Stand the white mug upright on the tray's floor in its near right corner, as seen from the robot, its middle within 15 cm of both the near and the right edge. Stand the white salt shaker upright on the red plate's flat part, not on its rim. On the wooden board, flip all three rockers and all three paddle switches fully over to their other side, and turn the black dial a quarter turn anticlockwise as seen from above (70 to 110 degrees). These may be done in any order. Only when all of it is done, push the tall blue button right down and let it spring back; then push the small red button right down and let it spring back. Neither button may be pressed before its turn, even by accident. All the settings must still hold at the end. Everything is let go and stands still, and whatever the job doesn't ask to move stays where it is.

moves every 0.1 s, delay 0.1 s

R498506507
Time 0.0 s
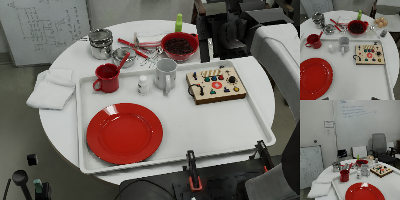C547 R540637417486567573598499520074

R497512513
R494522523500500500494
R493534530499500500494
R494534525
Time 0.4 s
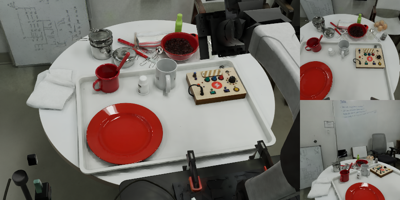C547 R540637421485564575598499520068

R493537525
R492534528500499500495
R491537532500500500495
R491543533499500500494
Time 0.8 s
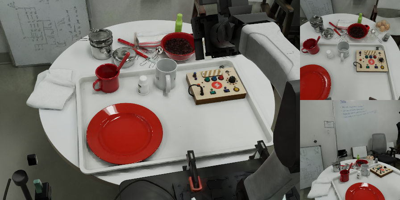C547 R538646430485565575598499520063

R491543533
R491541533500500500500
R491540533500500501496
R491540533501500501495
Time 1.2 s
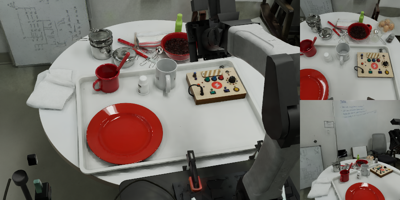C547 R536656440485565575598499520057

R491539533
R490537535501500501496
R490534536502500501494
R489530538503500501500
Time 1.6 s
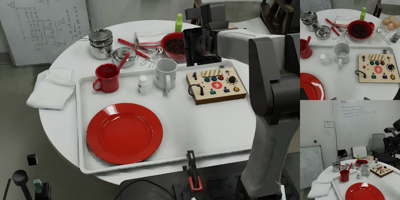C547 R534669449485566574598499520047

R489529538503500501496
R489530538503500501494
R489532536
R490534534501500501496
